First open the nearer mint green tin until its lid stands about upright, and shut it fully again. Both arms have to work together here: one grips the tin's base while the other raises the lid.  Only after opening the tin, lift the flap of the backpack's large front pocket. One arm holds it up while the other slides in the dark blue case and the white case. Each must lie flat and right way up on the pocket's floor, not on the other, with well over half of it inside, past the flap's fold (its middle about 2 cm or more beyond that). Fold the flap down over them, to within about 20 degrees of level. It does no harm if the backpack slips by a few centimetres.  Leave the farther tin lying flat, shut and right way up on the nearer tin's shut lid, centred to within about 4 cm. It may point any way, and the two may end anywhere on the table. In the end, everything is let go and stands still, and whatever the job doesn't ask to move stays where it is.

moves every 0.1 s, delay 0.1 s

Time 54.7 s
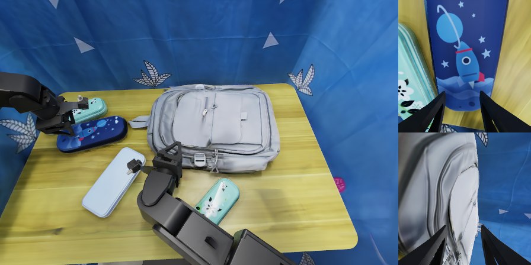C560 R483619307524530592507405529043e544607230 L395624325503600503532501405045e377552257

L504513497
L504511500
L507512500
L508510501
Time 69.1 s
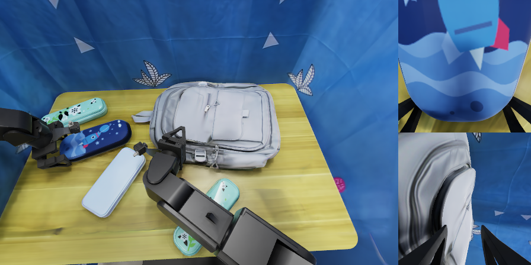C560 R486617318529525592506403525043e544606240 L386637310507600504541500409099e374553246

R494501488
R494502491
R498502496
R500507497
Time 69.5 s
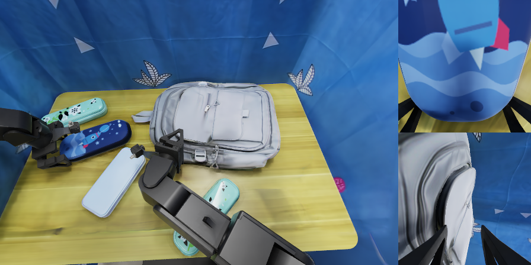C560 R484617316529526592507403525043e543606239 L386637310507600504541500409099e374553246

R499510497
R499513496
R499515495
R500514495
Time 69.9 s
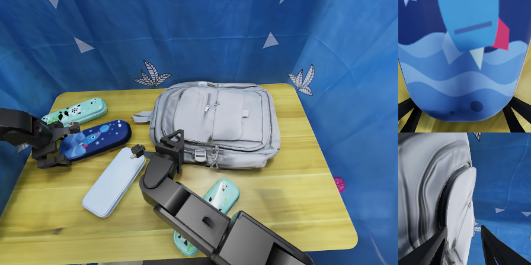C560 R485618316530525592508403524043e543606239 L386637310507600504541500409099e374553246

R500512498
R500509502
R500507503
R501505502
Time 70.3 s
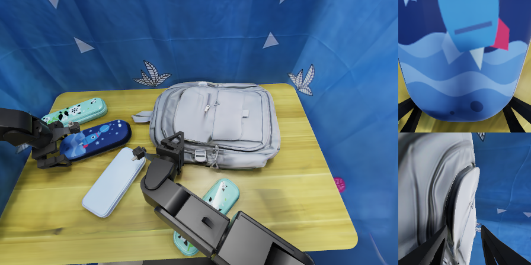C560 R484620316529526592507403525043e543606239 L386637310507600504541500409099e374553246

R500504501
R500503501
R500503500
R500503501
R500502501
hold
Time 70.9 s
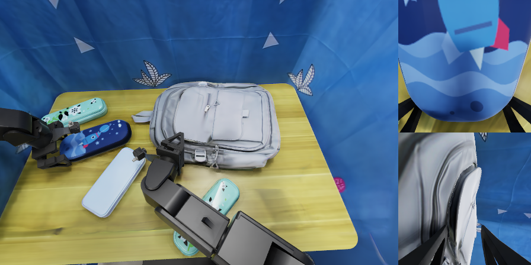C560 R484621316529526592506403525043e543606239 L386637310507600504541500409099e374553246

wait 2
R501499501
R501498502500500501500
R502498505
R503498508
R504498509
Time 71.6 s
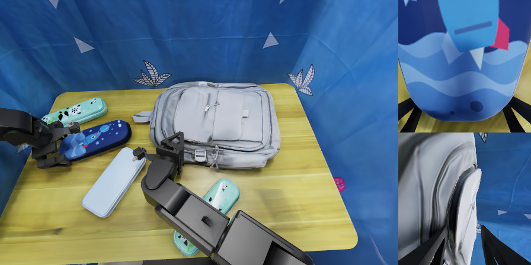C560 R484621317528526592507403525043e543606240 L386637310507600504541500409099e374553246

R504499509
R504501508
R504502509
R503502506
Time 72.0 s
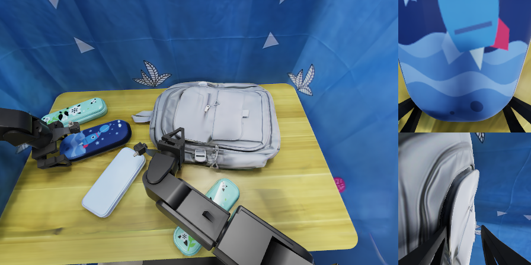C560 R485620320528525592507403524043e543606241 L386637310507600504541500409099e374553246

R503502503
R502502501e502500505
R502502501e502500504
R502500501
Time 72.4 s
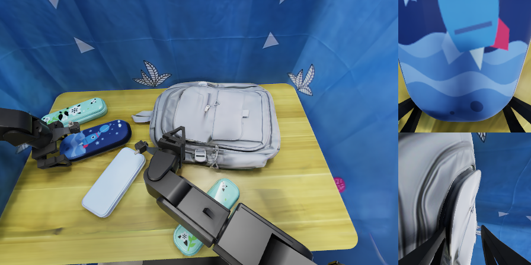C560 R485620322529526592508404525043e543606242 L386637310507600504541500409099e374553246

R501502498
R501502498
R500502498
hold
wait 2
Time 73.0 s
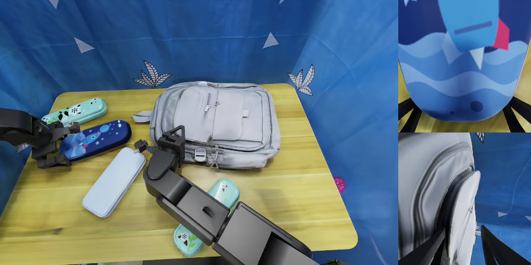C560 R485620321529527592507404526043e543605243 L386637310507600504541500409099e374553246

hold
R500491499
R501483497
R500488498
R500499499501500503500
R501510498
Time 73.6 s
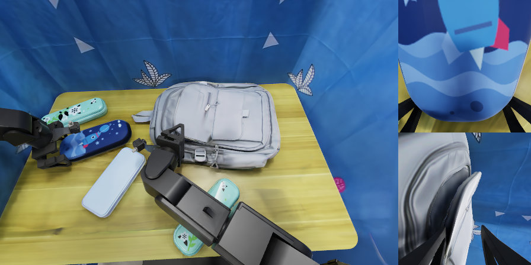C560 R485617321529526592508403525043e543605243 L386637310507600504541500409099e374553246

R502510498
R502510501
R503508504
R504506506
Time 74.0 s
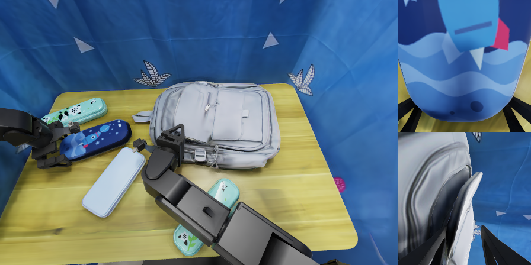C560 R484618321529526592508403525043e543605243 L386637310507600504541500409099e374553246

R504505508
R504504510
R505502509
R505501507
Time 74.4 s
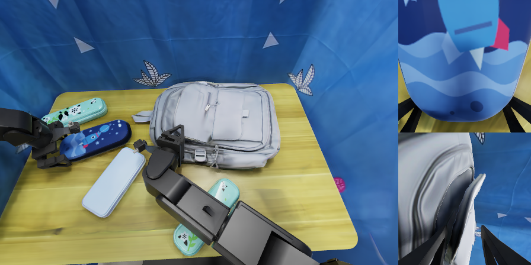C560 R484619322528526592507404525043e543605244 L386637310507600504541500409099e374553246

R504502504
R503502504
R504502504
R503502504
R503501504
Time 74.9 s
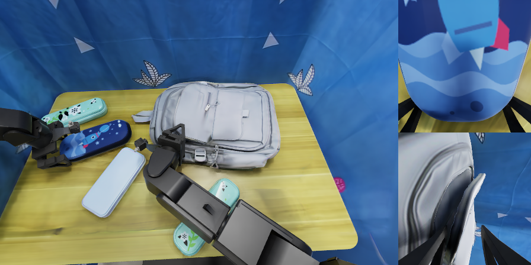C560 R485619323528527592508404526043e543605244 L386637310507600504541500409099e374553246

R502501503
hold
hold
hold
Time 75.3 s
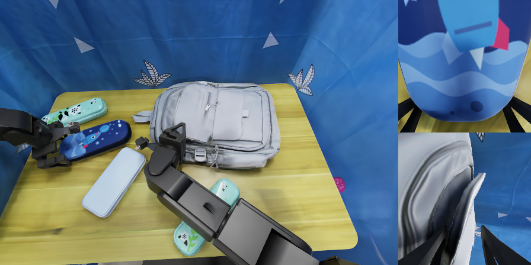C560 R485620324529527592508404526043e543605244 L386637310507600504541500409099e374553246

hold
R501500499503501505495 L500501500500500500460
R501500498505501510495 L500501500500500500460
R502504495504501511492 L500501500500500500460
R503506493504501511492 L500501500500500500460
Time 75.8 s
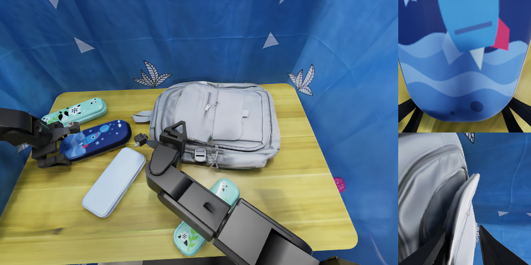C560 R485617325526523594521404518037e544605244 L386637310507600504541500409095e374553246

R503509491503501511492e508503496 L500501500500500500460
R503509491503500511492e509502498
R500506493503498504492
R498505494500499500492
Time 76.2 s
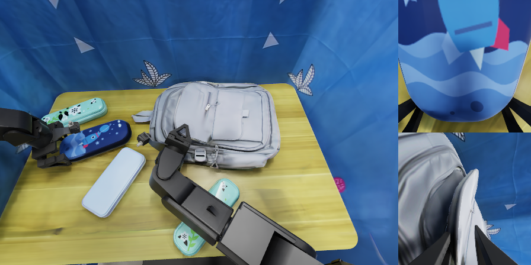C560 R487618324525522594535407513023e545606243 L386637310507600504541500409095e374553245

R498495492503500507492 L500490500
R499486490506500514492 L500479500
R501484487506500517493 L499471502
R504481486506500518495e511503495 L494467503
